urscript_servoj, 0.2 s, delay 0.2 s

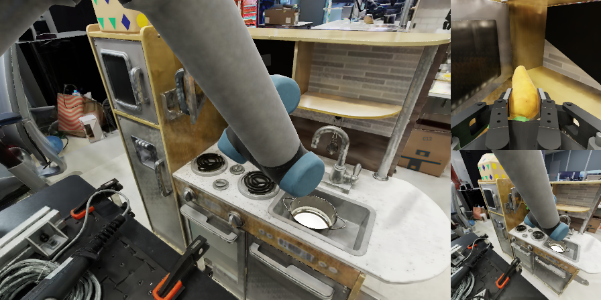R joints -200 -35 93 -194 -18 -43, 764 118 288, 53 82 -22, 84 -54 0, 32. Camera 212 -320 516, 63 56 -54, 64 -77 -4
servoj([-3.4847, -0.6032, 1.6233, -3.3904, -0.3196, -0.7468])
rq_move(159)

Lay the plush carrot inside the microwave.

servoj([-3.4443, -0.5444, 1.5050, -3.4054, -0.3498, -0.6625])
rq_move(254)
